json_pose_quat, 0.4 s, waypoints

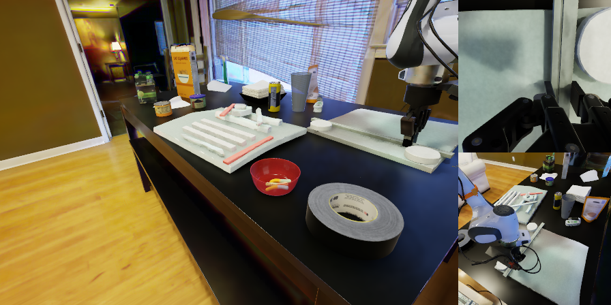R 327 -276 35, -7 1 -100, 8 100 0, 22. Camera 180 503 337, 71 -53 -46, -62 -78 -6
{"arm": {"position": [0.327, -0.276, 0.035], "rotation": [0.034, -0.039, -0.999, -0.003], "gripper": 0.022}}

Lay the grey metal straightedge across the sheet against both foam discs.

{"arm": {"position": [0.327, -0.276, 0.036], "rotation": [0.029, -0.040, -0.999, -0.003], "gripper": 0.038}}
